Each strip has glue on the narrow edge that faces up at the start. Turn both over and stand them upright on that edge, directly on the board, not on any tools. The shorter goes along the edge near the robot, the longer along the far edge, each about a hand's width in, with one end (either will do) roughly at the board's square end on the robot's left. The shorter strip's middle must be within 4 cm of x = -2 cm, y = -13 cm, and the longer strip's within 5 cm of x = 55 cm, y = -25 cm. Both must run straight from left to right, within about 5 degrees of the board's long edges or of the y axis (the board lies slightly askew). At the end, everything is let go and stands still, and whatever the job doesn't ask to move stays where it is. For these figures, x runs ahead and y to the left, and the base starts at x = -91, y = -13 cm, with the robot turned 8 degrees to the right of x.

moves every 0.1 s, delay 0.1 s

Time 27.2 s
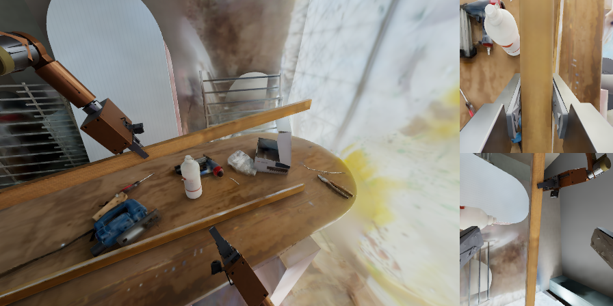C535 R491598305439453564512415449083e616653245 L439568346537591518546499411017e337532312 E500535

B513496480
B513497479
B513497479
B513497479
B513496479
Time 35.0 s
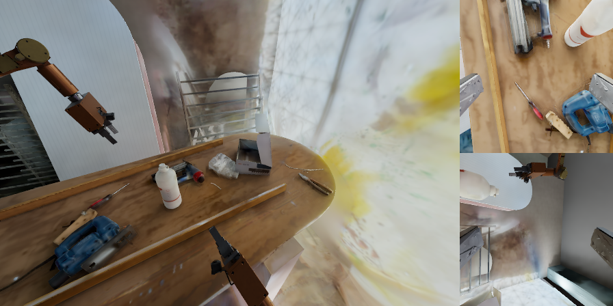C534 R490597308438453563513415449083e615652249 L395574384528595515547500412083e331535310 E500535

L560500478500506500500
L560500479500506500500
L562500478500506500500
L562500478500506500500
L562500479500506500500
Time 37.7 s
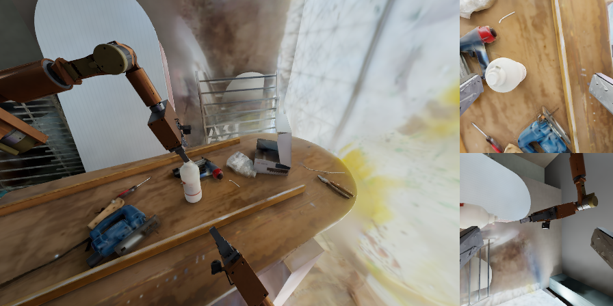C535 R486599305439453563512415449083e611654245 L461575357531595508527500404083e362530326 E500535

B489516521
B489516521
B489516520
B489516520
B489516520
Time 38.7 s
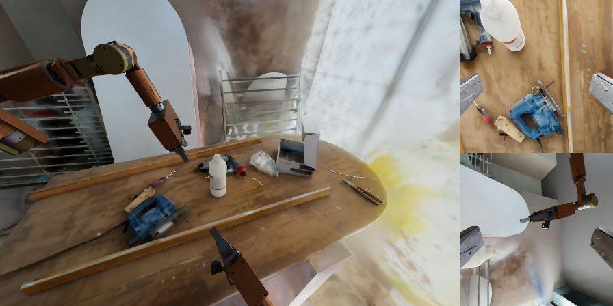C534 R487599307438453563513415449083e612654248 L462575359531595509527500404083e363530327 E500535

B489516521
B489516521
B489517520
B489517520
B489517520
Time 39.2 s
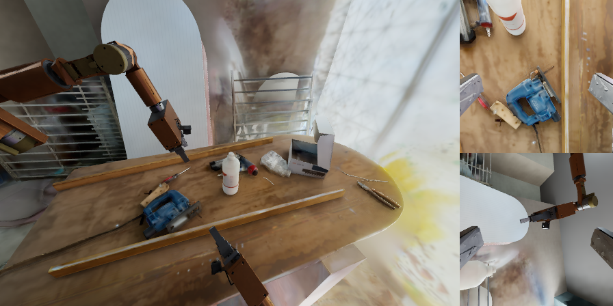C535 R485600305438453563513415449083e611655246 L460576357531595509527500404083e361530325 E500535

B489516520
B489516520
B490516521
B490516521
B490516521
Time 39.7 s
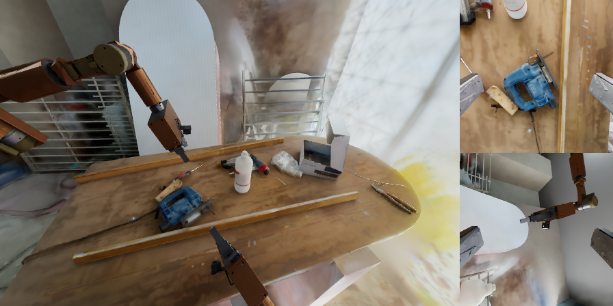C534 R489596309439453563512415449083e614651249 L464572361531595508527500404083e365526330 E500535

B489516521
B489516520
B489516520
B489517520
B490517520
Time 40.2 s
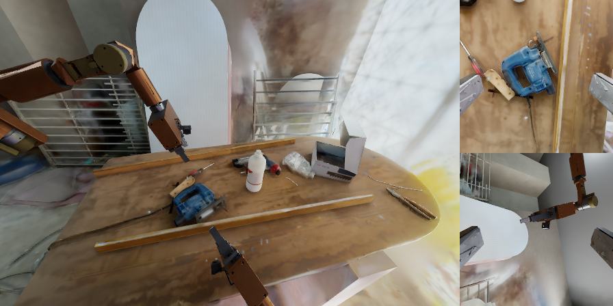C534 R485597305439453564512415449083e610652244 L461573358531595508526500403083e362528327 E500535

B490517520
B492512515
B494508510
B497504505
hold
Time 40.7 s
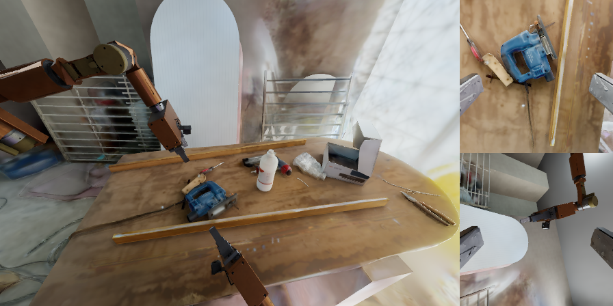C535 R486599306439453564512415449083e612654245 L462575358531595508526500403083e364529328 E500535

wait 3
L506504497500501500500
L512507495
L522512492500502500500
L531517489
L540522485499502500500
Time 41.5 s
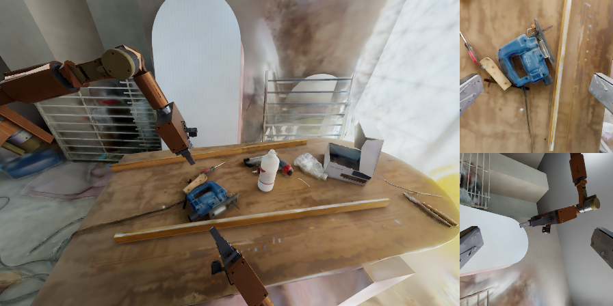C535 R487599306439453564512415449083e612654245 L471578355531595509524501403083e371530330 E500535

L547525483499504499500
L550527482500504500500
L550528481500503500500
L550529481500503500500
L549531483500503500500
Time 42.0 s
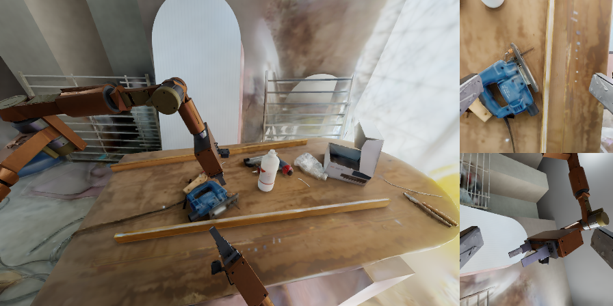C535 R487599306439453564512415449083e612654245 L498593346532594506518500402083e391535333 E500535

L547536486500503500500
L543540490500503500500
L537545496
L532549500
L525544502
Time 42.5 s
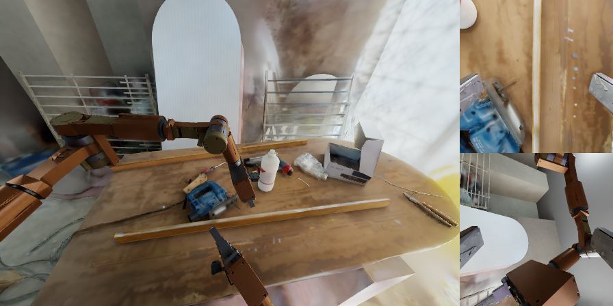C535 R487599306439453564512415449083e612654245 L518612343533594505516500401083e409543333 E500535

L520538502
L514527501
L509518501
L504509500
hold
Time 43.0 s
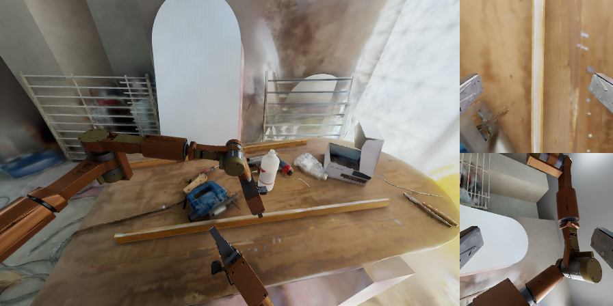C535 R487599306439453564512415449083e612654245 L526627344533594505515500401083e418552332 E500535

hold
hold
L501508500500500500490
L502515500500500500490
L503526500500500500477
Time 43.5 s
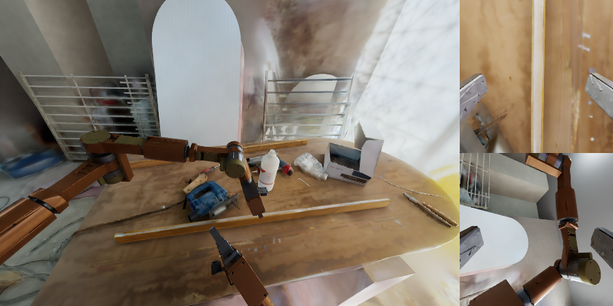C535 R487599306439453564512415449083e612654245 L526630344533594505515500401075e419555332 E500535

L503535500500501500479
L502534499500501501488
L501530499500500501492
L500524499499500500495
L500519499
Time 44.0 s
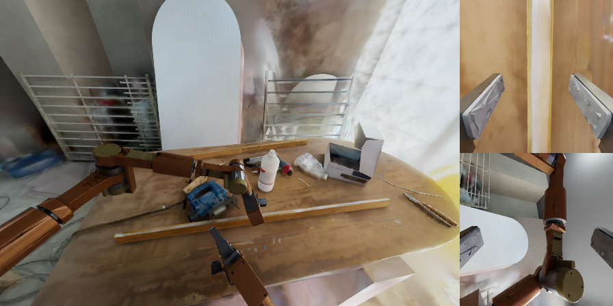C535 R487599306439453564512415449083e612654245 L527647344532595505515500401048e422563330 E500535

L500510500500500500460
L500503500500500500460
L500500500500500500473
L500500499500500500485
L500500500500500500484
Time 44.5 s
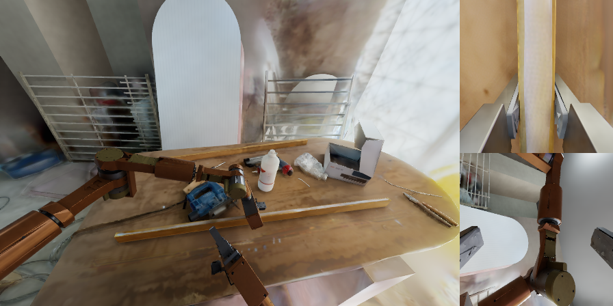C535 R487599306439453564512415449083e612654245 L527649344532595505514500401017e422565330 E500535

L500500500500500500484
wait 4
L500492500
L500484500
L499471499
L500457500
L486450496495499498490
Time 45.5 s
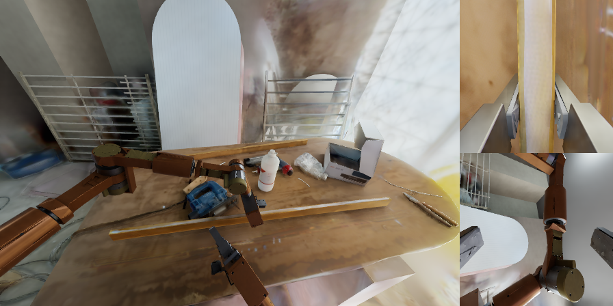C535 R487599306439453564512415449083e612654245 L527639343531595504514499401017e417561331 E500535

L470449491490499497490
L456459488486498497490
L447468485484498497490
L444472484483498496490
L443474484482498496490
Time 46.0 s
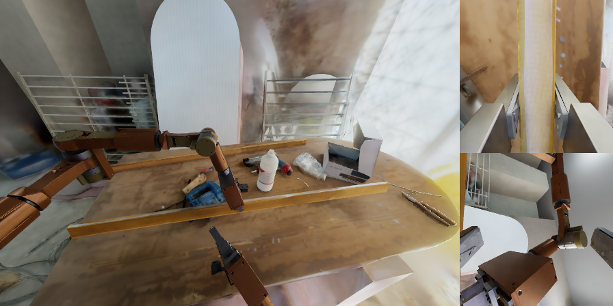C535 R487599306439453564512415449083e612654245 L506619336536592483517476404017e398555334 E500535

L444473484483498496490
L444473483483498496490
L444473484482498496490
L444473484482498496490
L451474478480497496490
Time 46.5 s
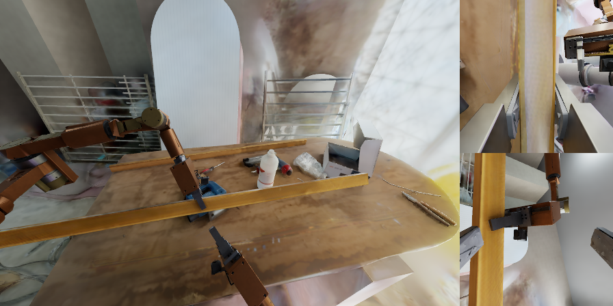C535 R487599306439453564512415449083e612654245 L475605327542579455517444419017e368559331 E500535

L458475472478498495490
L479483471480498496490
L499491469483498496490
L504494476487499497490
L503497484491500498490
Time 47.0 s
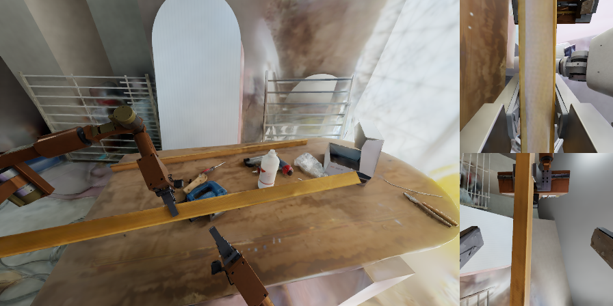C535 R487599306439453564512415449083e612654245 L463596312549556433516419444017e352566325 E500535

L502498493496500498490
L501499498
hold
hold
hold
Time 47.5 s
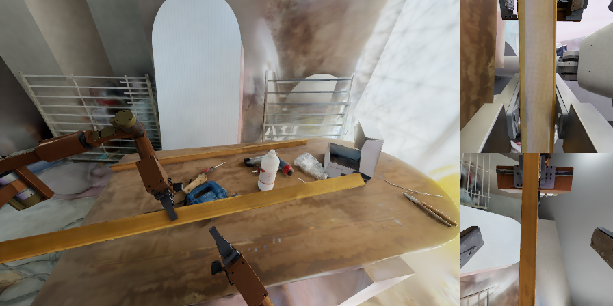C535 R487599306439453564512415449083e611654245 L463595310550551430514415449017e352568324 E500535

R498497505500500500491
R496495511500500501491
R493491519501500501478
R491489524501499500480
R493490519500499500484
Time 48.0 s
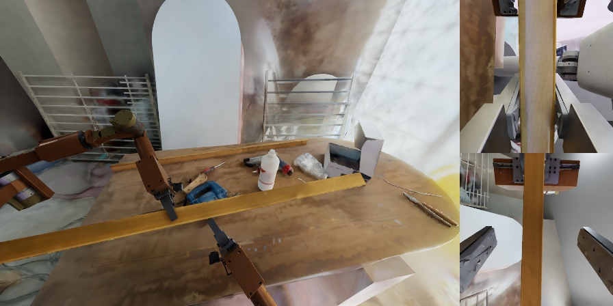C535 R485596312439452563512415448060e609653248 L463595310551551430514415449017e352568324 E500535

R495493514500500500489
R497497507500500501460
R499499501500500500460
R500499500500500500473
R500500500500500500484
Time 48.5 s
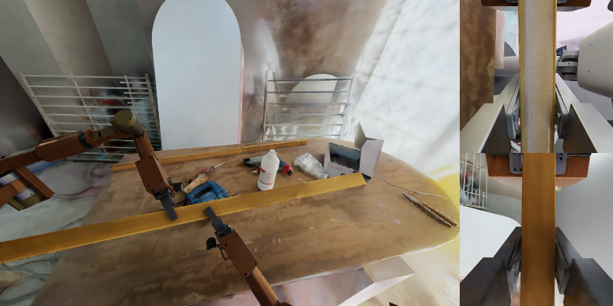C535 R483593317439452563513415448017e606653252 L463595310551551430514415448017e352568324 E500535

R500500501500500500484
R500501500500500500484
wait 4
L500500500500500500530
L500500500500500500530
L500501500500500501518
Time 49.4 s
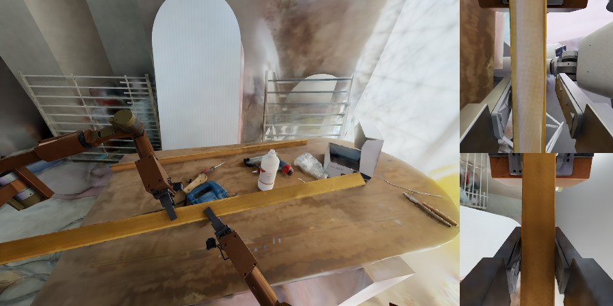C535 R483595317438453563512415449017e606653251 L463594309551550430513415449046e352568324 E500535

hold
hold
hold
L497497504500500500520
L493494508500500500520
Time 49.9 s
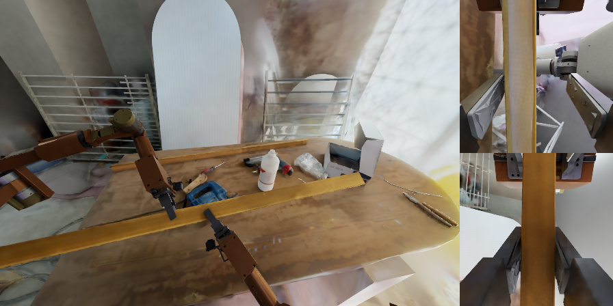C535 R483595317439453563512415449017e606653250 L463594310551551430513415449062e351567324 E500535

R499502501497500499490 L488490515500500500511
R499505502494500498490 L484485521500500500507
R498510503489500498490 L482484523500499500509
R496514504485500497490 L482484522500500500508
R495518505480500496490 L487488516500500500505
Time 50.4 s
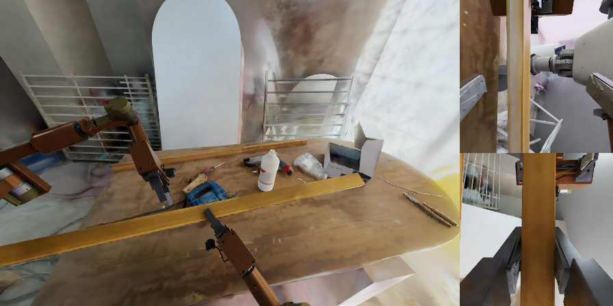C535 R482599319438466570507408462017e603654246 L455587320550550430514415449080e350564324 E500535

R495520506477500496490 L491492511
R493521505477499495490 L496496506
R493520505477499495490
R494519505477500495491e478496513
R495518504477500495495e474496509 Le502507500
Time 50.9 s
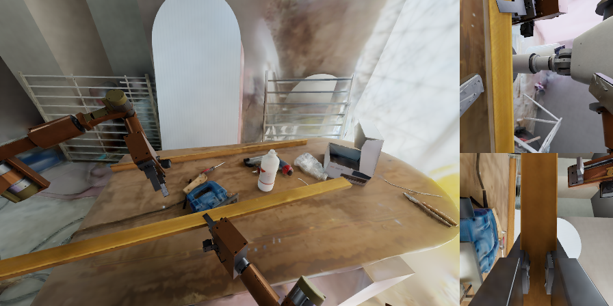C535 R480611322437506577497400506002e596652253 L453584323551550430514415449083e350562324 E500535

R498517503477499495500 Le502508500
R501517503477500495500
R503515502477500495500
R505515501477500495500
R508514501478500495500
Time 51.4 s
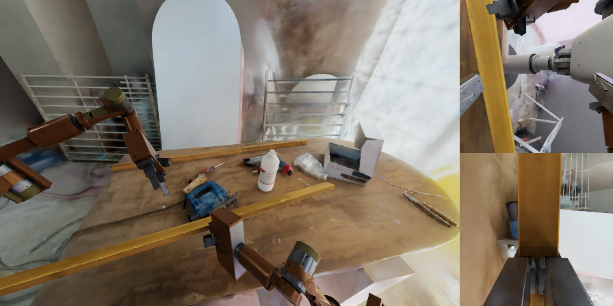C535 R482621323441546566487413548000e582649259 L453583323551551431513416448083e350563324 E500535

R511513501477500496500e480489520
R514512501477500495500e483487523
R517512500477500495489
R520510499478500495485
R522510499478500495484
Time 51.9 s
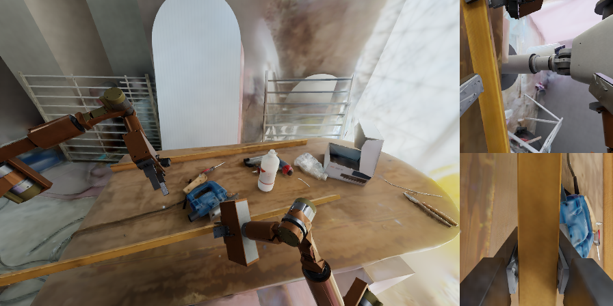C535 R491628323447575540480444581017e572642269 L453583323551551431513416448083e350563324 E500535

R523509498477500495484
R525509498477500495484e498487525
R525509498477500495490e502488524
R524510497478499495490
R521516498481500496490 Le501506500
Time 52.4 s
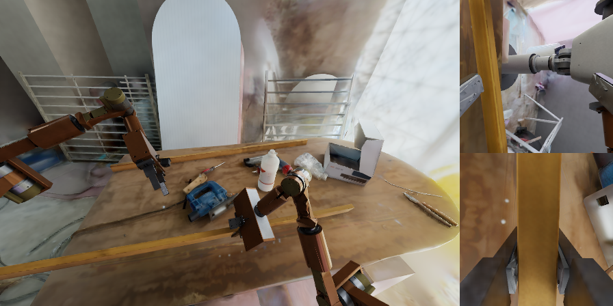C535 R503633322455589506478482596017e569637278 L453583323551551431513416448083e350564324 E500535

R518521499484500497490 Le502506500
R510524499491500498490
R502525500
R499520499
R500515499e511506497
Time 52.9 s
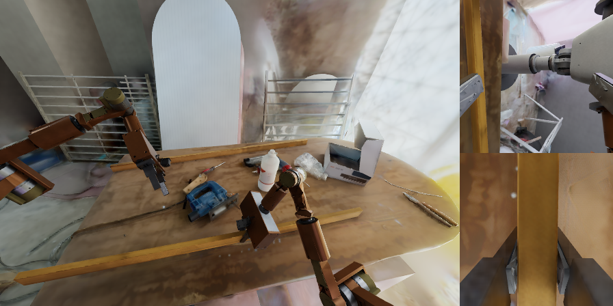C535 R509645321459591490478500597017e572638279 L453583323551551431513416448083e351565324 E500535

R500513499e511505498
R500512500
R499506500
hold
hold
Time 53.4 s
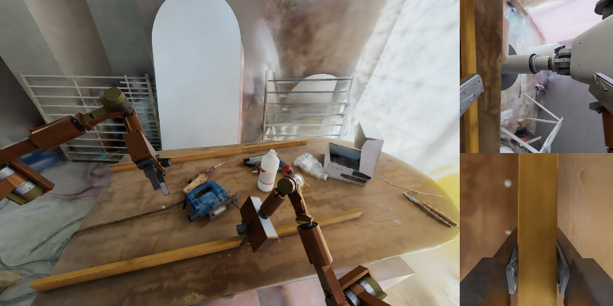C535 R509649321459591490478500598017e575640277 L453583323551551431513416448083e351565324 E500535

hold
hold
R500500499500500500530
R500500500500500500530
R500501500500499500517
hold
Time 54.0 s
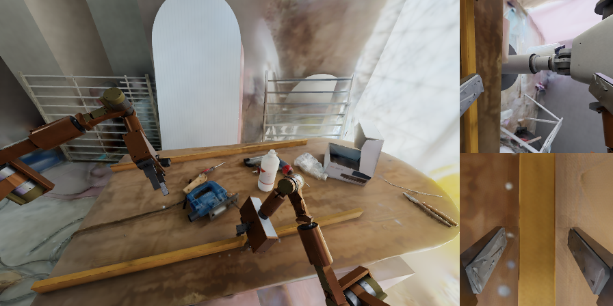C535 R509649321458590490478500598046e575640277 L453583323551551431513416448083e351565324 E500535

hold
hold
R503494501500500502520
R507489501499500503520
R512480503498500506511
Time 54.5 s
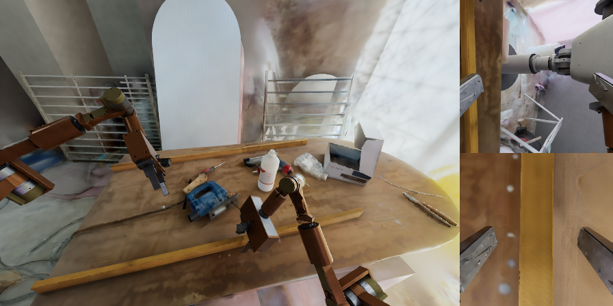C535 R510647321456589489478501597066e575639278 L453583323551551431513416448083e351565324 E500535

R516472504498500509507
R517470504498500509509
R517470505498500509508
R513477504499500507505
R508485502499500505500
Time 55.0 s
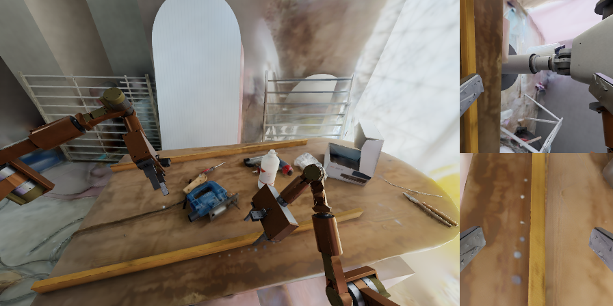C535 R518632324442580486478500598083e577638281 L453583323551551431513416448083e351565324 E500535

R504493501
Re505500502
Re505501502
hold
hold
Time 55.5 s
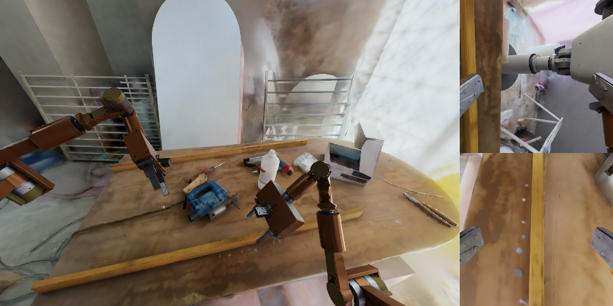C535 R519630323440579486478501597083e578637283 L453583323551551431513416448083e351565324 E500535

hold
hold
hold
hold
hold
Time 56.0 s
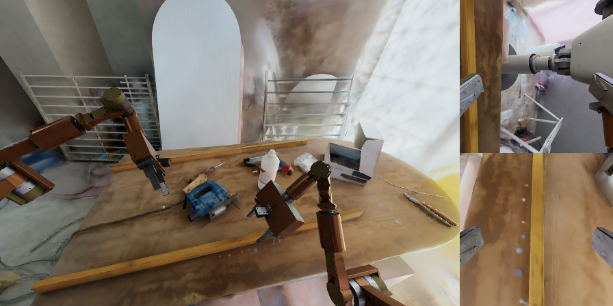C535 R519630323440579486478501597083e578637283 L453583323551551431513416448083e351565324 E500535

hold
hold
hold
hold
hold
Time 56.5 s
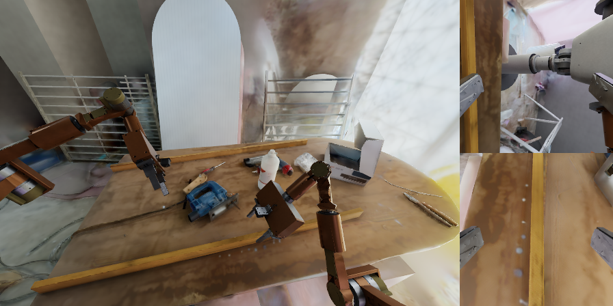C535 R519630323440579486478501597083e578637283 L453583323551551431513416448083e351565324 E500535

hold
